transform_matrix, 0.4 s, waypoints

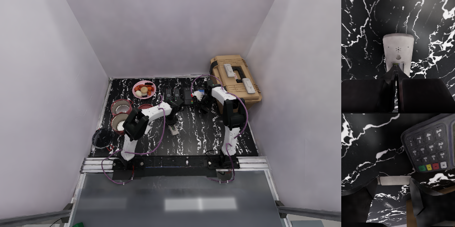R 395 -240 32, 10 17 -98, 88 -48 0, 61. L 266 27 34, 19 8 -98, 37 -93 -1, 0. Camera -179 32 952, 50 0 -86, -1 -100 0
right matrix: 0.472 0.876 0.100 0.395 0.858 -0.483 0.174 -0.240 0.201 0.004 -0.980 0.032; gripper: 0.061
left matrix: 0.911 0.365 0.194 0.266 0.356 -0.931 0.082 0.027 0.210 -0.006 -0.978 0.034; gripper: 0.000

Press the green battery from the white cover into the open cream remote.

right matrix: 0.471 0.876 0.102 0.395 0.858 -0.482 0.174 -0.240 0.202 0.006 -0.979 0.032; gripper: 0.056
left matrix: 0.913 0.365 0.184 0.265 0.354 -0.931 0.092 0.029 0.204 -0.019 -0.979 0.057
